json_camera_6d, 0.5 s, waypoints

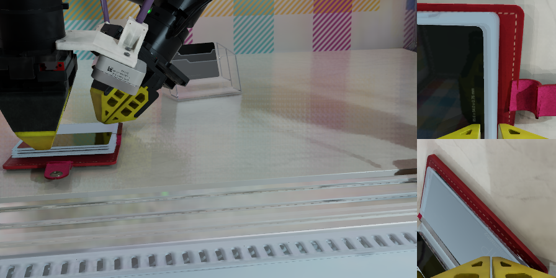R -116 -29 637, -53 84 -16, 62 50 60, 0. L -154 -3 519, 0 92 38, 9 38 -92, 10. Camera 180, -1 -95 -30
{"right": {"position": [-0.116, -0.029, 0.637], "rotation": [-0.584, -0.222, 0.781, 0.619, 0.501, 0.605], "gripper": 0.000}, "left": {"position": [-0.154, -0.003, 0.519], "rotation": [0.996, -0.033, 0.087, 0.093, 0.379, -0.921], "gripper": 0.010}}

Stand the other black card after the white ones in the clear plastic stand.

{"right": {"position": [-0.112, -0.023, 0.638], "rotation": [-0.581, -0.213, 0.786, 0.639, 0.479, 0.602], "gripper": 0.000}, "left": {"position": [-0.156, -0.005, 0.527], "rotation": [0.996, -0.020, 0.092, 0.091, 0.420, -0.903], "gripper": 0.010}}
